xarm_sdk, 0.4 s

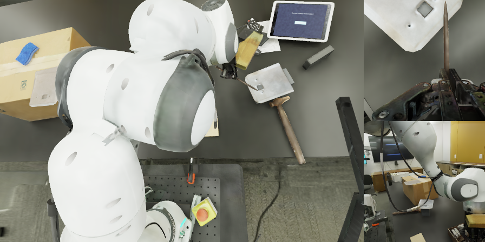R 568 -258 179, -13 -20 -97, -88 47 2, 10. Camera 147 -203 954, 28 20 -94, 3 -98 -20
arm.set_servo_cartesian([567.6, -257.5, 179.2, 178.7, -13.7, -117.8])
arm.set_gripper_position(93)

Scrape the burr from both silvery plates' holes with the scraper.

arm.set_servo_cartesian([580.5, -264.5, 169.6, 179.6, -13.5, -117.8])
arm.set_gripper_position(0)
